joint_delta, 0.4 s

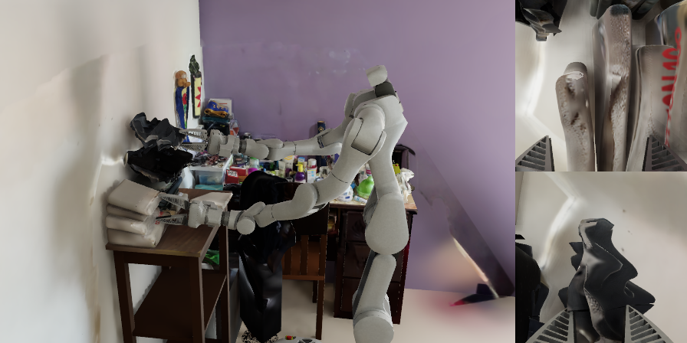R joints -54 -43 -33 -106 -53 -14 -6, 603 -120 338, 91 36 21, -24 4 97, 45. L joints 46 -5 39 -44 59 36 40, 629 99 121, 98 13 17, 17 2 -99, 87. Base. Camera -11 1712 887, 15 -93 -34, -99 -16 0

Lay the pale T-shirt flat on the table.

R500500500500500500500456 L488495498519496494505502 B500500500
